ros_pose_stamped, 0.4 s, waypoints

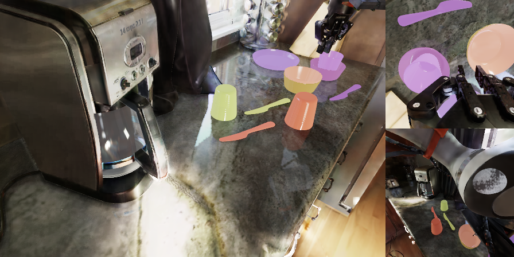R 485 -365 126, 7 5 -100, 45 89 7, 25. Camera 256 542 424, 52 -60 -60, -75 -67 1
pose: {position: {x: 0.4852, y: -0.3649, z: 0.1265}, orientation: {x: 0.233, y: 0.971, z: 0.031, w: 0.030}}
gripper: {position: 0.0254}

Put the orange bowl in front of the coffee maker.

pose: {position: {x: 0.4730, y: -0.3494, z: 0.1281}, orientation: {x: 0.259, y: 0.965, z: 0.028, w: 0.005}}
gripper: {position: 0.0258}
